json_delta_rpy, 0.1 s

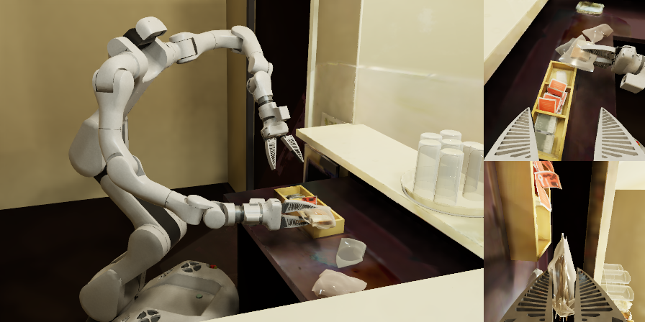R 660 -106 107, 87 48 -7, 4 7 100, 40. L 515 100 195, 45 -35 -82, -61 -79 -1, 119. Camera 973 -1670 870, -32 88 -34, 94 34 0

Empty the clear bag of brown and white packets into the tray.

{"right": {"position": {"x": 9.7, "y": 5.9, "z": -1.3}, "rotation": {"roll": -3.6, "pitch": -1.6, "yaw": -0.8}, "grip": 0.30}, "left": {"grip": 1.00}}
